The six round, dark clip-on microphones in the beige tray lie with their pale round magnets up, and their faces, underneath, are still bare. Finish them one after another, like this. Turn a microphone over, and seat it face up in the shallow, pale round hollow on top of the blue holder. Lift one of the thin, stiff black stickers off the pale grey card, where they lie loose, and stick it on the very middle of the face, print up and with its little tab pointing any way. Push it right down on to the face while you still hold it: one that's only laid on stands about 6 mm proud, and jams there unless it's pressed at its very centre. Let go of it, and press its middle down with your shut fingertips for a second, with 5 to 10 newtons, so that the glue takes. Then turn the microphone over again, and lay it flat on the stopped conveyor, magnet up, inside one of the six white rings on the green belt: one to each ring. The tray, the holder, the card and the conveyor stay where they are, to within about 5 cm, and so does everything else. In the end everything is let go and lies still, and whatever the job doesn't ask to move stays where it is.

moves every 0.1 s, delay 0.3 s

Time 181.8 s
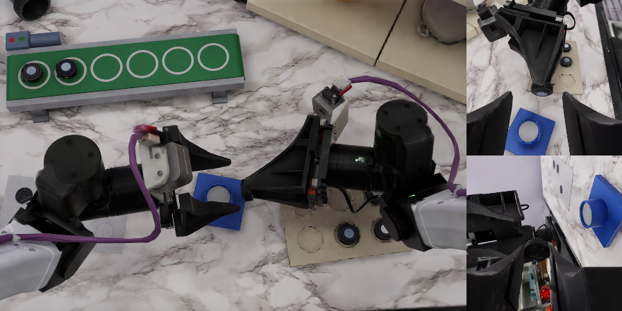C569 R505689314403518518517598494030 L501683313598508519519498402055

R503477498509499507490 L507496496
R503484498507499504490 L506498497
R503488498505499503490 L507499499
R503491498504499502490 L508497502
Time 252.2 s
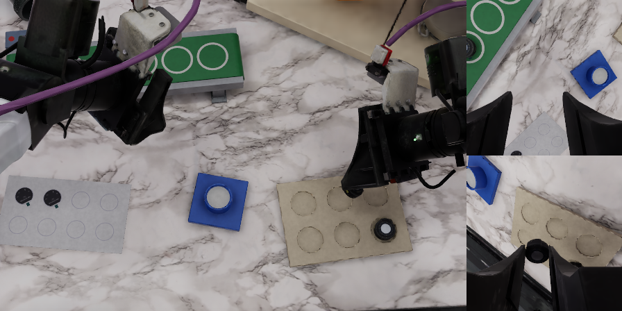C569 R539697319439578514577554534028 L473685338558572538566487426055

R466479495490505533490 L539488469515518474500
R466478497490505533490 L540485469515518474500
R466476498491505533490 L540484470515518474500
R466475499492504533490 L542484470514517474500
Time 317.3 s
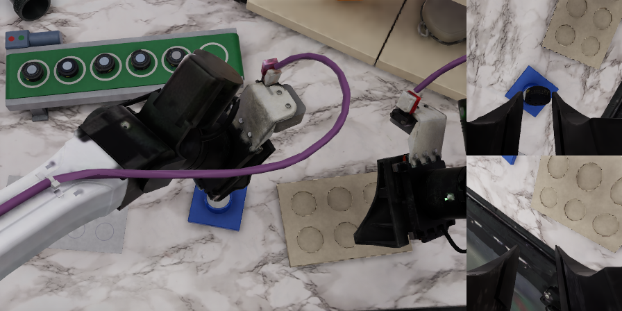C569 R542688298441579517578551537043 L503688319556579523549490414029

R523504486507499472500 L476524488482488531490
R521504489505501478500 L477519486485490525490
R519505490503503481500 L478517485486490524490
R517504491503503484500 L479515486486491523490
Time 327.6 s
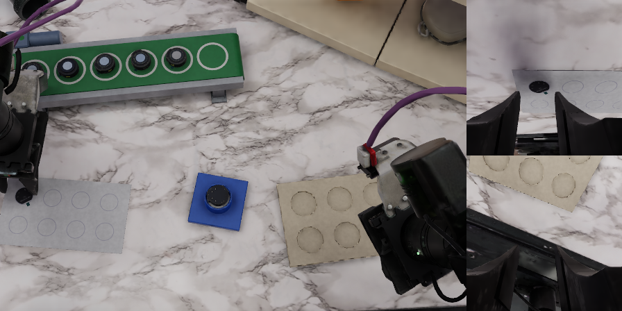C569 R552690290484595527587500550043 L423712321500600500600500494037

L502505498
L502505498
L502505497
L502504498
L501502498
hold
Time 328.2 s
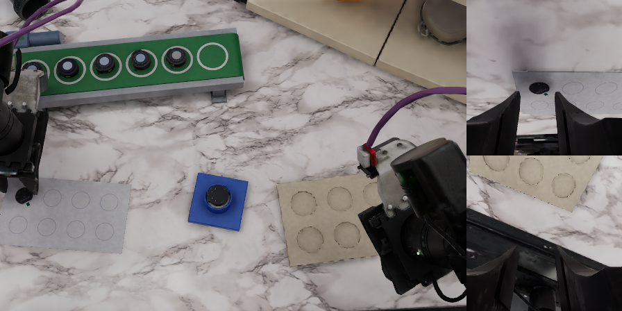C569 R552690290484595527587500550043 L423713321500600500600500494037

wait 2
L500503499
L500506499
L500506499
L500507500
L500508501
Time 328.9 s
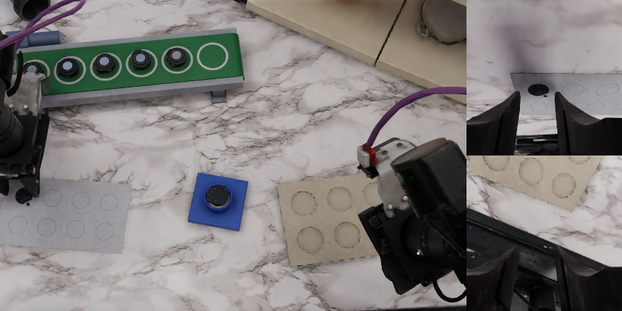C569 R552690290484595527587500550043 L423714320500600499600500494037

L500510501
L500512501
L500512501
L500512501
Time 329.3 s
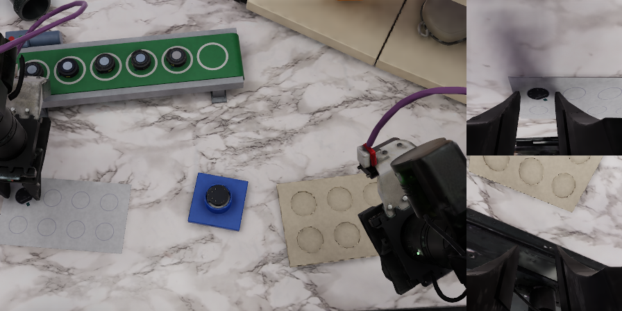C569 R552690290484595527587500550043 L423716320500600499600500494037

L500512501
L500512501
L500512501
L500512501
L500512501
L500512501
L500512501
L500512501
L500512501
L500512501
L500512501
L500512501
L500509501500499500479
L500506501500499500479
L500505501500500500484
L499503500500500500493
L499499500500500500493
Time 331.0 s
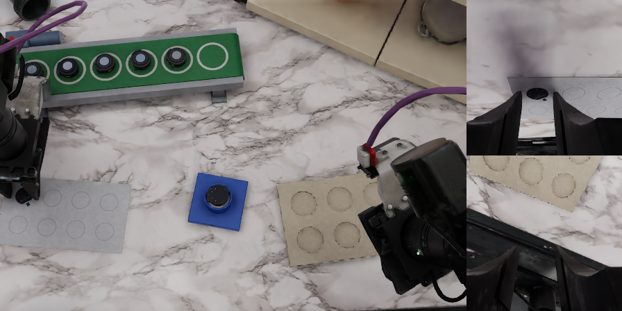C569 R552690290484595527587500550043 L423716320501600499600499494028

L499495501500500500493
L502487500500501500490
L503480501500502500490
L513466501501506500490
L522452502502509500490
L534449503503511500490
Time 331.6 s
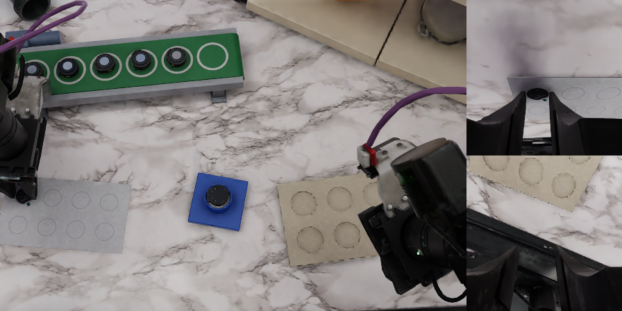C569 R552690290484595527587500550043 L423716319501600498600499494023

L539452501504511500490
L538460498502508500490
L539469494500507500490
L540473496501506500490
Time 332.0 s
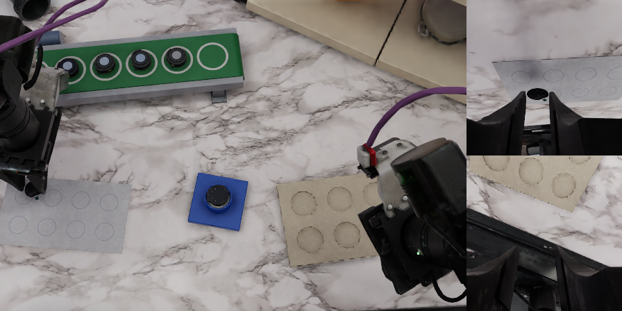C569 R552690290484595527587500550043 L431707320501600499599499485023

L541477497501506500490
L543481497501506500490
L543484498501506500490
L542489498500505501490
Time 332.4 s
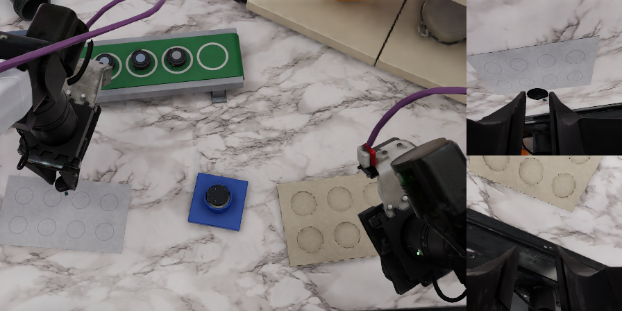C569 R552690290484595527587500550043 L444700319501600499597499474023

L542492498500506501490
L543492498500506501490
L542492499500506501490
L543492499501506501490
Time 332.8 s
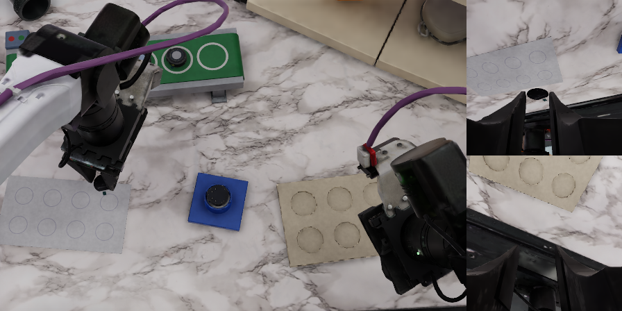C569 R552690290484595527587500550043 L458698319501600500594499465023

L543493499500506501490
L541493498500506501490
L539493499500506501490
L534494499501505501490
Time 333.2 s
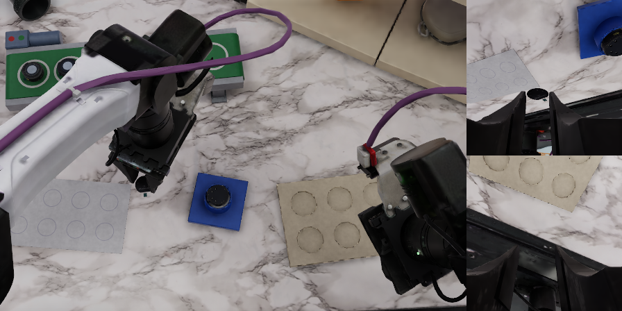C569 R552690290484595527587500550043 L472697318501600499590499456023

L528494499501504501490
L522494499501503501490
L517494500
L514494501501501501490
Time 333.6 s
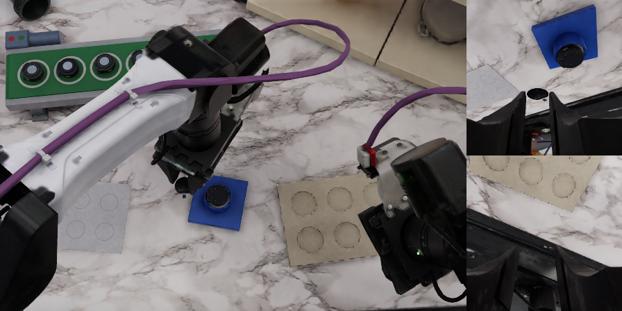C569 R552690290484595527587500550043 L485698318501600499586499449023

L511495501501501501490
L510495501
L508495501501501500490
L508496502
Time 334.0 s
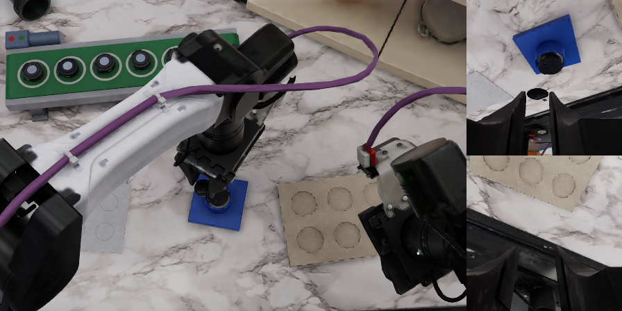C569 R552690290484595527587500550043 L491698317500600499585499447023

L508497502
L509497503
L507496503
L505495503
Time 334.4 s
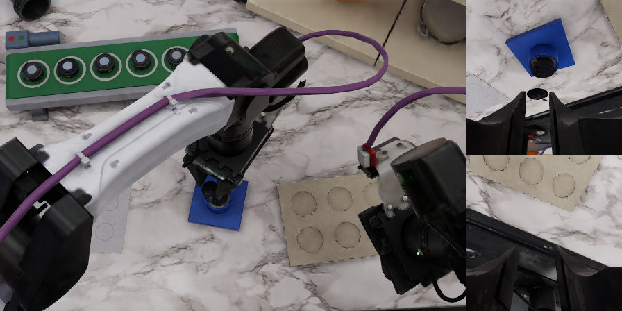C569 R552690290484595527587500550043 L494699317500600499584499446023

L503493503
L503493503
L503493503
L503493503
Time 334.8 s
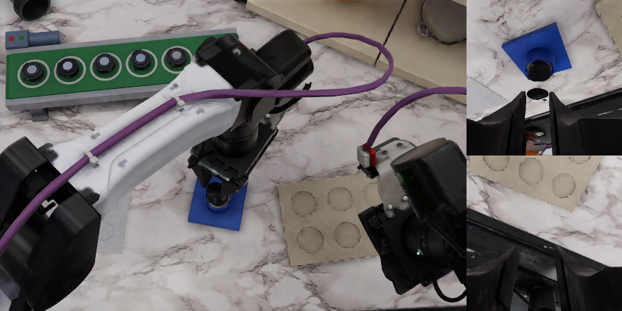C569 R552690290484595527587500550043 L495700317500600498584499445023

L502494502
L500497501
hold
hold
hold
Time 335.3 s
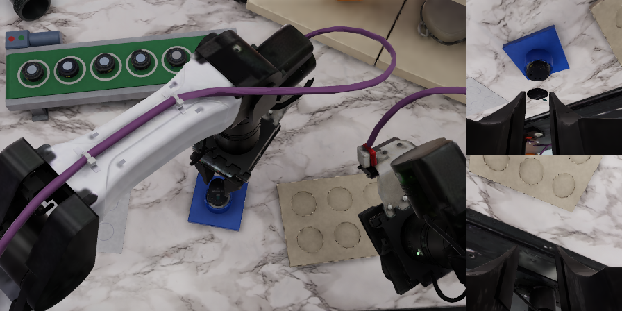C569 R552690290484595527587500550043 L496698318501600500584499446023

hold
hold
L500503501
L500506501
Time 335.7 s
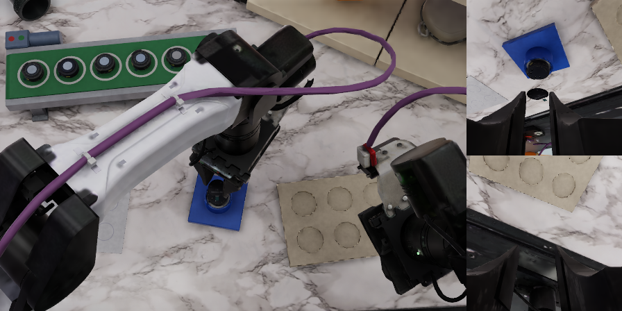C569 R552690290484595527587500550043 L496698317501600499584499446023

L499509501
L499511501
L498514500
L497514499
L497514499
L498513500
L498512500
L498510500
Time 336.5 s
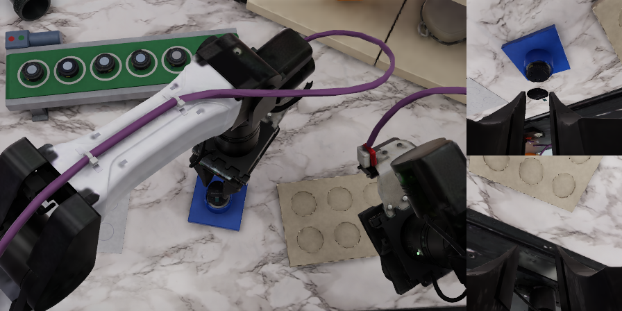C569 R552690290484595527587500550043 L495700317501600499584499446023

L497510499
L497509499
L497509499
L497509499
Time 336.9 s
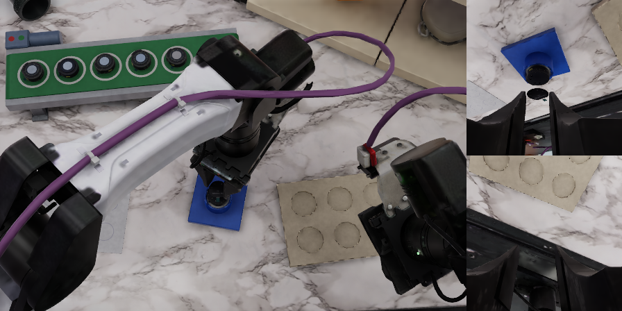C569 R552690290484595527587500550043 L496700317501600499584499446023

L497507499
L498505500
L499502501
hold
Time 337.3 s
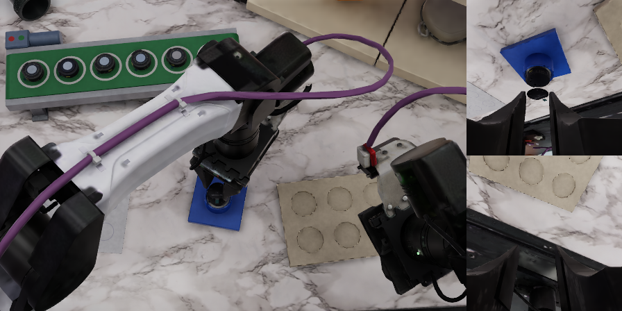C569 R552690290484595527587500550043 L495702317500600499584499446023

hold
hold
hold
L499502500
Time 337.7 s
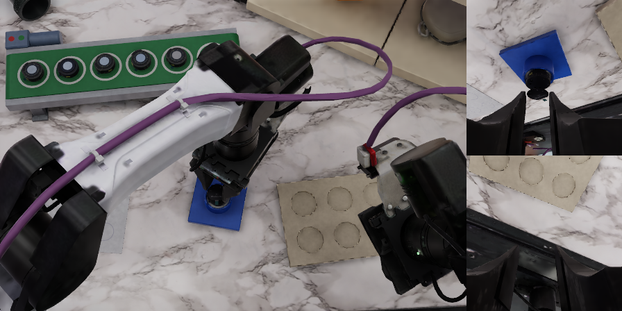C569 R552690290484595527587500550043 L495703317500600499584499446023

L500505501
L500507501
L501508501
L500508501
L501508501
L501509501
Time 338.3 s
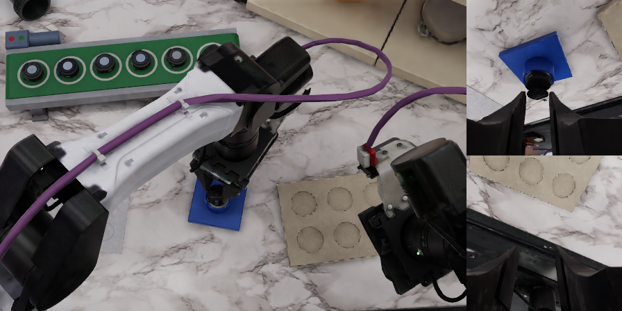C569 R552690290484595527587500550043 L495704317500600499584499446023

L500510501
L500511501
L500513501
L500513500
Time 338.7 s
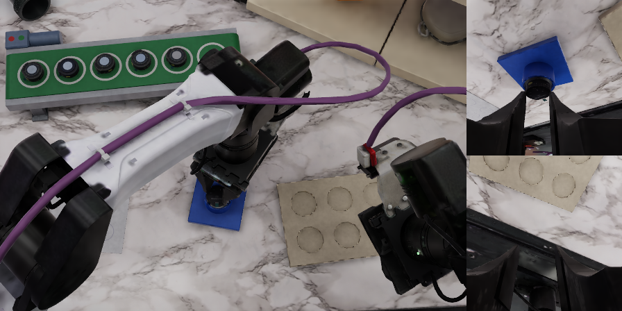C569 R552690290484595527587500550043 L495706317500600499584499446023

L500512500
L500512500
L500512501
L500512501
L500512501
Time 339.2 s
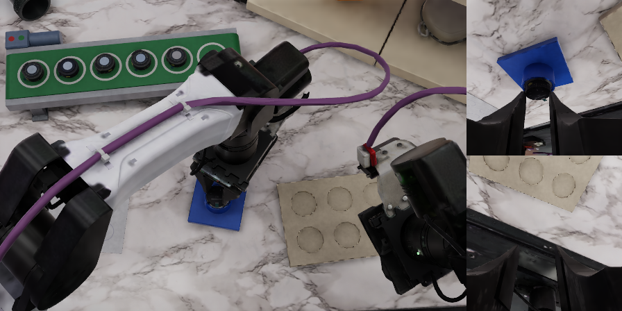C569 R552690290484595527587500550043 L495706317501600499584499446023

L500512500
L500512500
L500512500
L500512501
L500512501
L500512501
L500512500
L500502500499501501525
L500493500499501501525
L501489501499500501522
L503485502
L504484503
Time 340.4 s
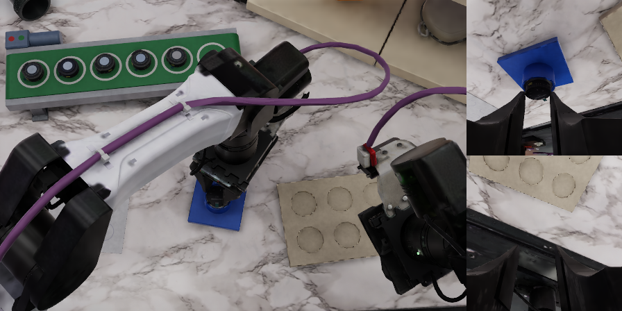C569 R552690290484595527587500550043 L495706317501600499584499446025

L502487502
L501491500
L501492501
L502492501
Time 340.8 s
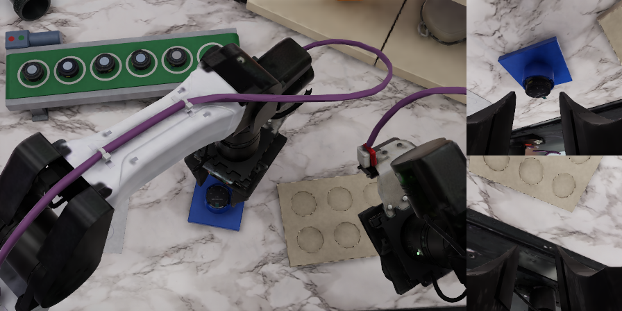C569 R552690290484595527587500550043 L496705317500600499584499446047

L502492502
L502493502
L501495501
L500498500
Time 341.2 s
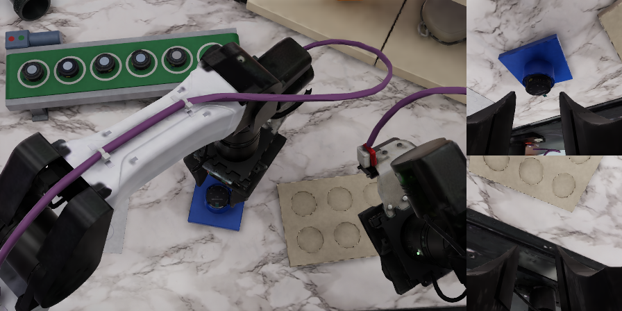C569 R552690290484595527587500550043 L496704317500600498584499446047

hold
hold
hold
hold
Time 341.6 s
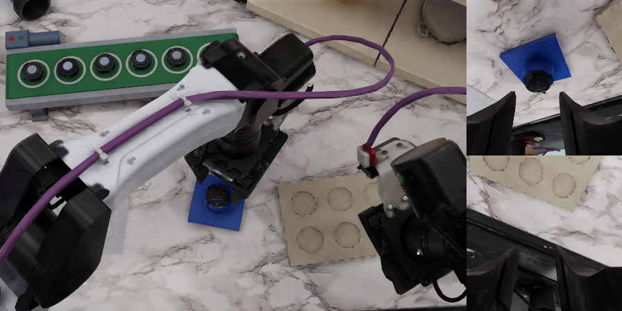C569 R552690290484595527587500550043 L496703318500600499584499446047

L500500499501500500460
L499501498501500500460
L498503498501500500463
L498505498501500500492
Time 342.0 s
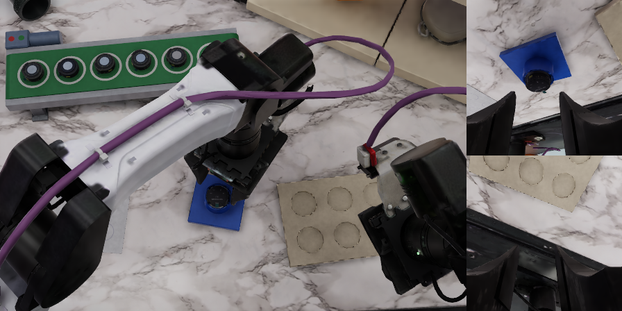C569 R552690290484595527587500550043 L496703317500600498584499446042

L498508498
L498510498
L499512499
L499514499
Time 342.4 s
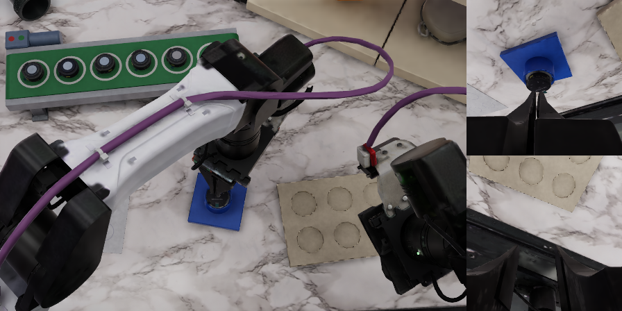C569 R552690290484595527587500550043 L495703317499600498584500446000

L500518499
L499520499
L499519499
L499519499
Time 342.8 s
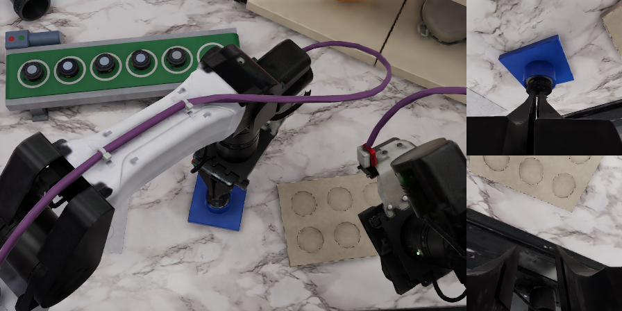C569 R552690290484595527587500550043 L495706317499600498584500446000

L499518499
L499518499
L499518499
L499518499
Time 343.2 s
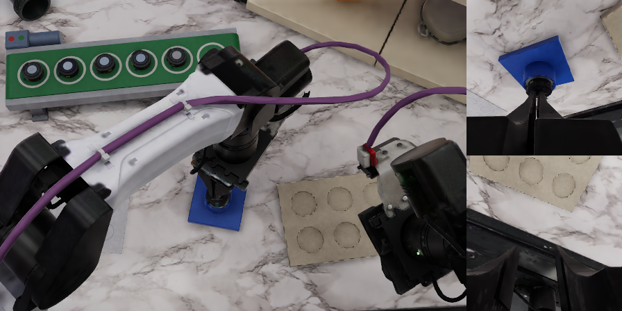C569 R552690290484595527587500550043 L495706317500600499584500446000

L499518499
L499518499
L499518499
L499518499
L499518499
L499518499
L499514499
L499509499
L499502499
L499496499
L491486498501502499500
L484476499503503497500
R497500501 L471471498505506495500
R495500503500501500500 L460467497507509492500
R493500504 L455468500509510491500
R488500506 L456474503510511489500
R483498509502502501500 L459482504510512489500
R480496513503503501500 L459487502509513490500
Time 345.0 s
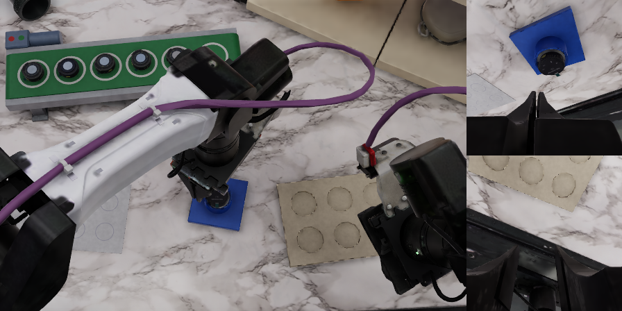C569 R552690290484595526587500550043 L487699315501600501582499442000

R472495519504505502500 L460489502509514489500
R466494524505506502500 L461489502509515488500
R461495526505507502500 L462489501510515488500
R457496528505507502500 L462490501510515488500
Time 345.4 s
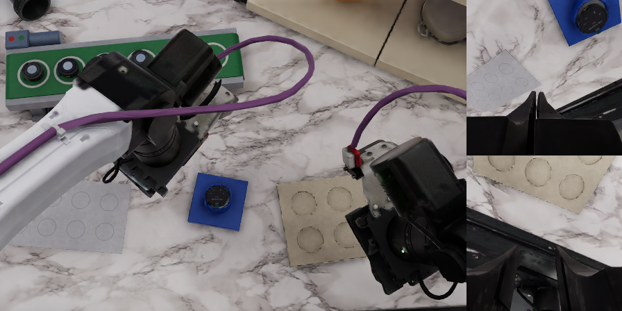C569 R548692290485596523587501550043 L472693314508599509577499437000

R456496529505508502500 L463491500510516488500
R456496529506508502500 L465492500509516488500
R455497529506509502500 L470494500508515489500
R454497528505509501500 L477496499507515490500
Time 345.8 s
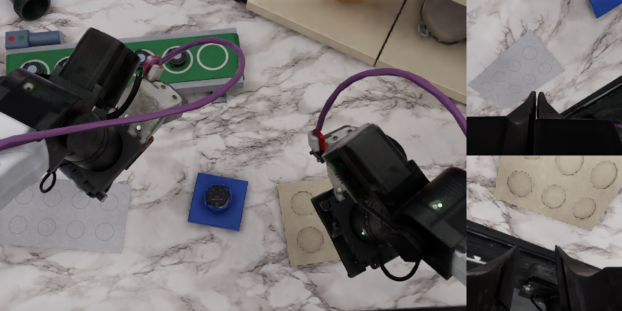C569 R539693294486596523588501548043 L459689314516598515572499431000

R456497527505509501500 L482499498506514491500
R455499527505509501500 L488500497505513492500
R457500526505508501500 L492501496504511493500
R458500525504508501500 L495501495503510494500
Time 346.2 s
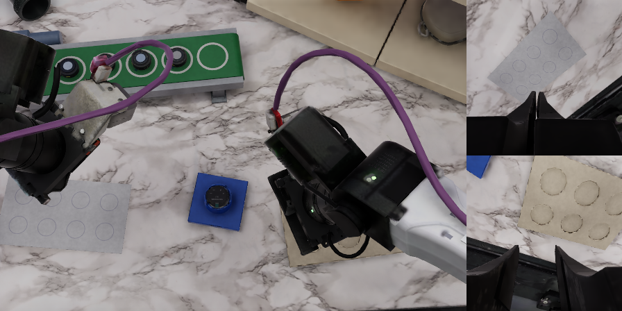C569 R525694302488596525590500543043 L445686314525595521566500425000

R457501525504508501500 L497502494502508494500
R460502522504508501500 L498502494501507494500
R465502518503507500500 L499502494501506494500
R475501512502506499500 L501503494501505495500
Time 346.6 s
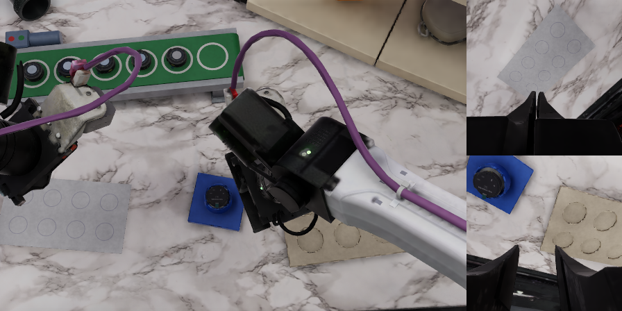C569 R512696309489596527592500538043 L440685314529593523561501421000

R481501510502505499500 L503503494501504495500
R485501507502505499500 L505503494500503495500
R486502506502504498500 L505503495500503495500
R487502505502504498500 L505503495500502496500
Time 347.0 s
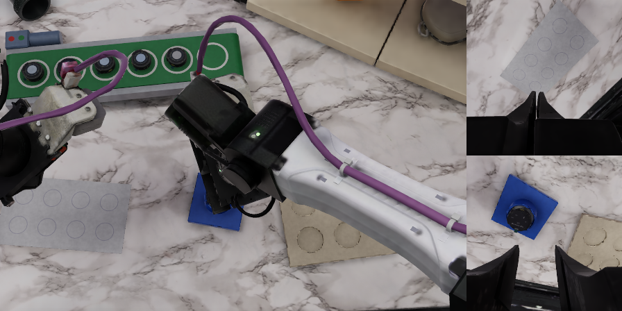C569 R501698314489595529594501534043 L439685314530592523558501419000

R489501504502503498500 L505503495500502496500
R494499503502503498500 L504503496500502496500
R495500502502502498500 L503501499501502497500
R495501502 L502500502
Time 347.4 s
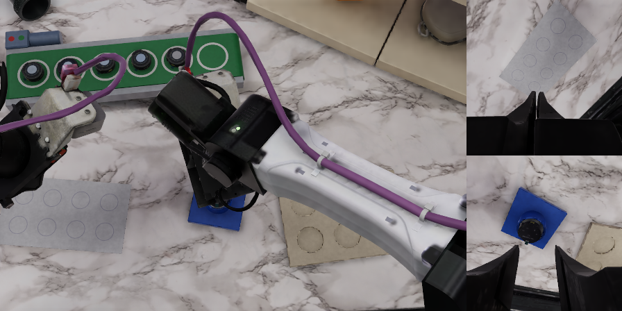C569 R496700316489595529595501531043 L439685313532592523558500418000

R494504502 L502500502
R493504503 L501500502
R494502503 L500500502
R494498503
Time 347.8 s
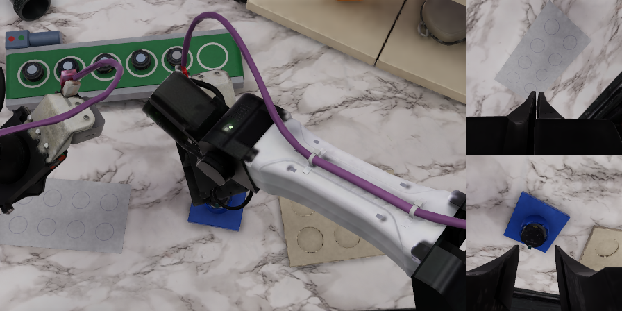C569 R495701317490595529595501531043 L440685312535591522556498417000

R495496503503502500500
R495495503503501500500
R495495503503501500500
R495495503503501500500
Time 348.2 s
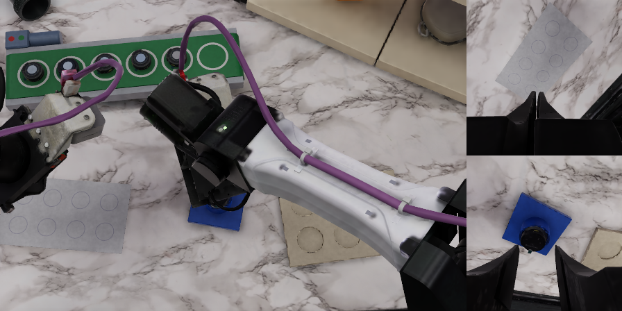C569 R495703317491596528595500531043 L440685313535591523556499417000

R496496502
R498498501
hold
hold
